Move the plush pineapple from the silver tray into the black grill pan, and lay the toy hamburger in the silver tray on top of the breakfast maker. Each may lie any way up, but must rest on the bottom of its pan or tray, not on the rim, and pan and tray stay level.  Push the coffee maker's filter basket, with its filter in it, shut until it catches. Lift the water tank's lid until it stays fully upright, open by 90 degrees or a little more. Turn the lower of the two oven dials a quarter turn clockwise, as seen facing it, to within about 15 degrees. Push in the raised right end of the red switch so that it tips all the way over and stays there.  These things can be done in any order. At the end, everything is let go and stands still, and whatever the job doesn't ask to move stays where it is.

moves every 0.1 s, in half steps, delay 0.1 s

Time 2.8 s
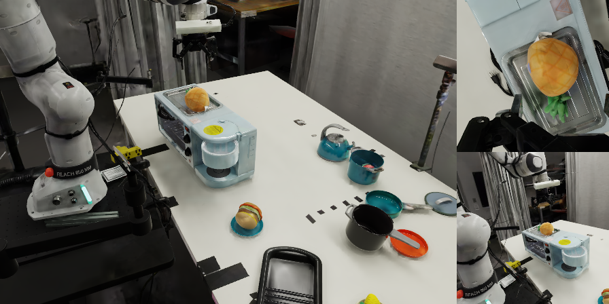C534 R476615544500600500401500483087e398514460

hold
hold
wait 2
R500522494500486500500
R499544488500472500500
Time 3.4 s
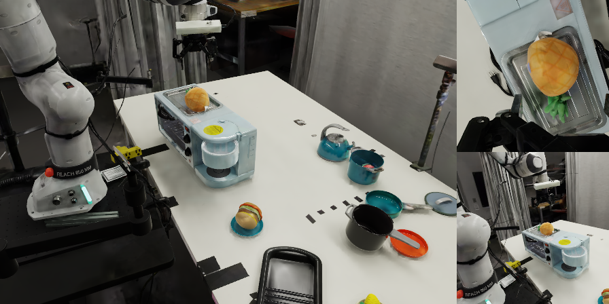C534 R476616544500600500402500482087e399514461

R499572482500466500500
R497594476500464502500
R497576478500474502500
R497572482500484500500
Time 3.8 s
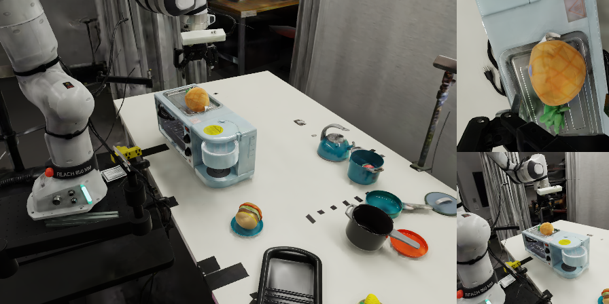C534 R476626543500600500406500465087e401514463

R495564488500494500500
R495562490
R495546490
R496540492
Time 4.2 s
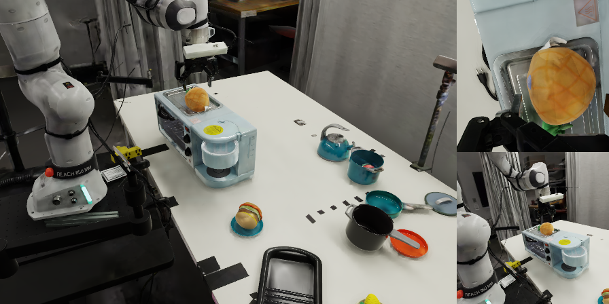C534 R476635542500600500407500463087e404515466

R496534492
R496532492
R495532490
R495528490
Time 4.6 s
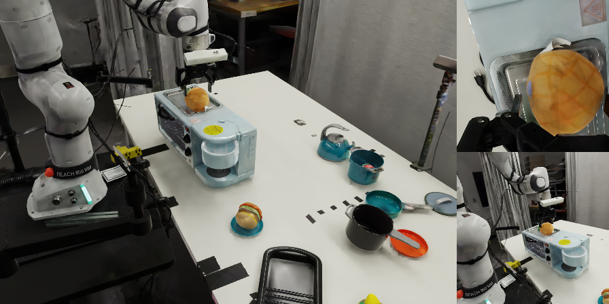C534 R476640543500600500407500463087e406515468

R495526490
R495524490
R495524490
R493520490
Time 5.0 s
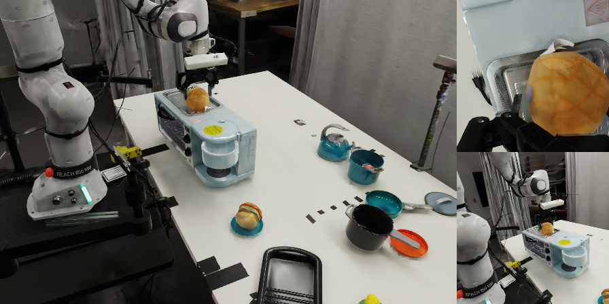C534 R476643543500600500407500463087e407516469

R493514490
R495508490
R495504490
R495504490
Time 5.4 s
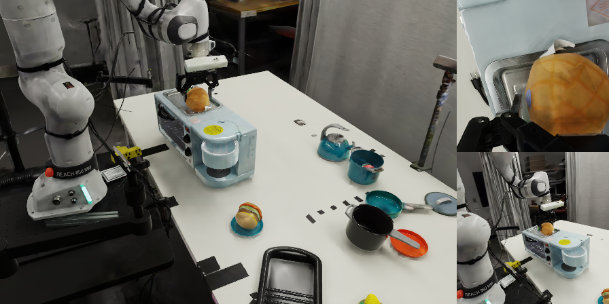C534 R476644543500600500407499463087e408516470

R495502490
R496500492
R496498494
R496496496
